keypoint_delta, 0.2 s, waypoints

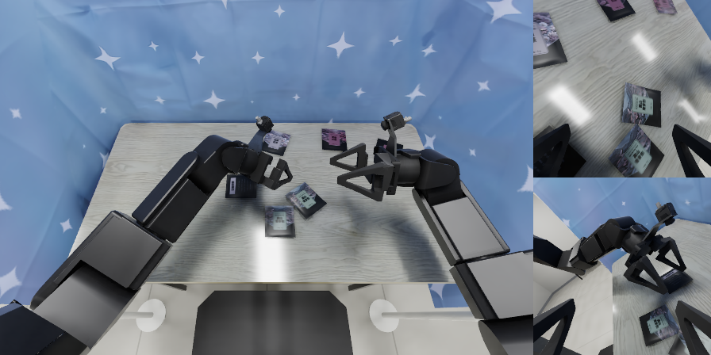R 144 397 247, -99 12 5, 11 59 80, 98. L 19 506 312, 64 74 20, 66 -40 -63, 99. Base. Camera 610, 0 87 50, 100 0 0

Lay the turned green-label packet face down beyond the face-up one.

R515491485507490482491466509 L546508479471545494451511504 B500500500
